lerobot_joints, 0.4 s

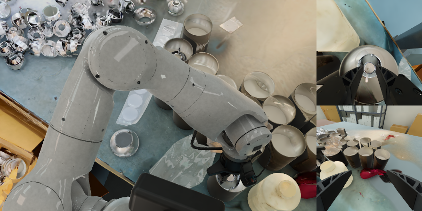R joints 12 56 -6 -128 55 32 48, 255 -422 245, 76 29 -58, 36 -93 1, 89. L joints 150 92 -147 -101 -62 23 -44, 257 -113 123, -14 -13 -98, -69 73 0, 36. Camera -2 1 989, 41 16 -90, 36 -93 0
{"right_j1.pos": 11.5, "right_j2.pos": 56.4, "right_j3.pos": -6.2, "right_j4.pos": -127.9, "right_j5.pos": 55.0, "right_j6.pos": 31.9, "right_j7.pos": 48.4, "right_grip.pos": 99, "left_j1.pos": 150.4, "left_j2.pos": 92.4, "left_j3.pos": -147.1, "left_j4.pos": -100.9, "left_j5.pos": -61.6, "left_j6.pos": 23.4, "left_j7.pos": -43.6, "left_grip.pos": 40}

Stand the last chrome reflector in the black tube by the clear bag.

{"right_j1.pos": 11.5, "right_j2.pos": 56.4, "right_j3.pos": -6.2, "right_j4.pos": -127.9, "right_j5.pos": 55.0, "right_j6.pos": 31.9, "right_j7.pos": 48.4, "right_grip.pos": 99, "left_j1.pos": 150.4, "left_j2.pos": 92.5, "left_j3.pos": -147.1, "left_j4.pos": -100.8, "left_j5.pos": -61.6, "left_j6.pos": 23.3, "left_j7.pos": -43.6, "left_grip.pos": 57}
